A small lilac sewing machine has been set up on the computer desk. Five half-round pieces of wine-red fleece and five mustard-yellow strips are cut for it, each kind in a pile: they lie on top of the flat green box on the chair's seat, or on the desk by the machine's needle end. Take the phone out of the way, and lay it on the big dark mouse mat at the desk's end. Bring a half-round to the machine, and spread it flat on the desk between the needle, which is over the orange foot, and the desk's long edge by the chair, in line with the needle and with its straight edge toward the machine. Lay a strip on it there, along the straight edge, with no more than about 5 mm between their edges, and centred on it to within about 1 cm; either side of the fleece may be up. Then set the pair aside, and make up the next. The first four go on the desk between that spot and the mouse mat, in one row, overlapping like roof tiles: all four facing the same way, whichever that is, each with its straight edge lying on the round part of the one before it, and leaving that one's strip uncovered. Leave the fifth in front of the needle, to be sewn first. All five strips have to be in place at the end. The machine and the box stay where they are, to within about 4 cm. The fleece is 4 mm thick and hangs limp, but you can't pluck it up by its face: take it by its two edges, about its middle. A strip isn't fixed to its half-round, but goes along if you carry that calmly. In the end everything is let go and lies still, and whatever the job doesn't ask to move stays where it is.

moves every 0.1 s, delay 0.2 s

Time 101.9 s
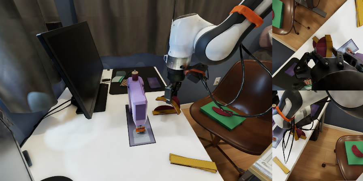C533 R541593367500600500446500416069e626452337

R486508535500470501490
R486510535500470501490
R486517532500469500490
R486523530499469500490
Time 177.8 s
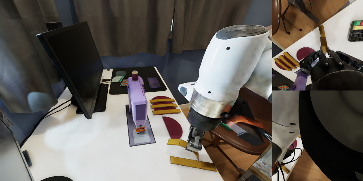C533 R543595310497600501450500413025e626448318

R497498534498527497490
R495498534498527496490
R492498534497528497490
R489498534497528497490
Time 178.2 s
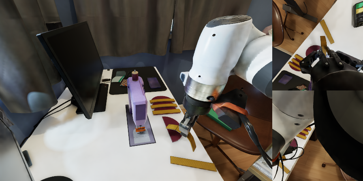C533 R542593321497600502429499430025e628447320

R488500534497528497490
R488503533497527497490
R488512530496527497490
R488519528496528497490
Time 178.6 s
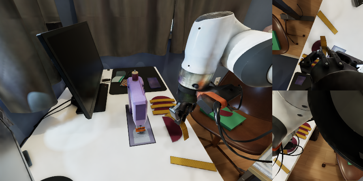C533 R540592334497600503410498455025e627448322

R490531521496527496490
R490538514496525497490
R490533506497518498490
R489533501497511499490
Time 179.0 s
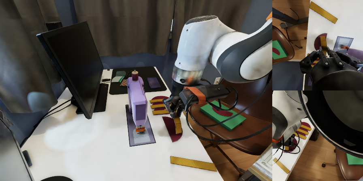C533 R539596341499600503403499478025e624450324

R490530498497506499490
R490527498498504499490
R491525498498503499490
R491520498498502499490
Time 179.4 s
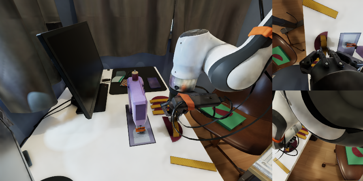C533 R539604342500600502401500487025e618454326

R491518499
R491516499
R492516499
R492517499
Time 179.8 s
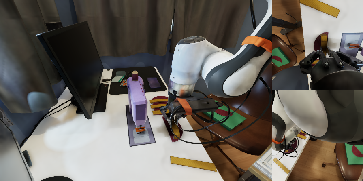C533 R539608342500600501401500487025e615456327

R493518499
R493515499
R493513499
R492510500
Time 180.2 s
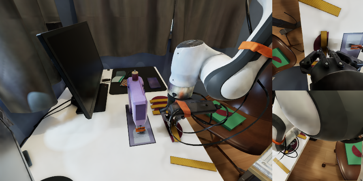C533 R539610341500600501401500487025e614457327

R492508500
R493507500
R493507499
R494507499
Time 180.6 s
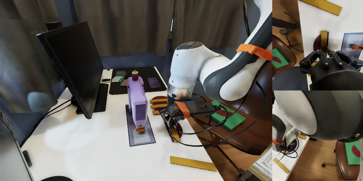C533 R538611342500600501401500487025e612459328

R496506499
R498503499
hold
R501498499
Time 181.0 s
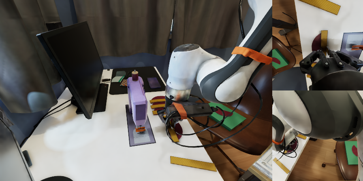C533 R537613342500600500401500489025e611460328

R502497499
R502498499
R503498499
R503498500
R503498500
R503498500
